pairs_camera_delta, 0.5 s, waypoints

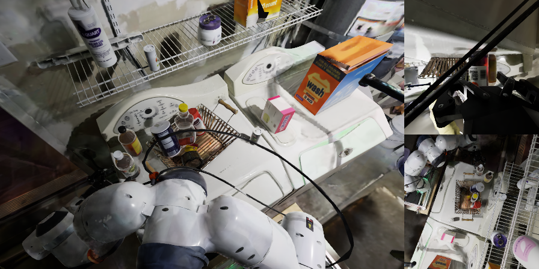R -321 152 802, 49 -54 68, -86 -44 27, 82. Camera 825, 0 -54 -84

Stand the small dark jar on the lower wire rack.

position x=+40 y=+22 z=-94 rotation rx=-9.2 ry=+3.6 rz=-4.7 grip=-44
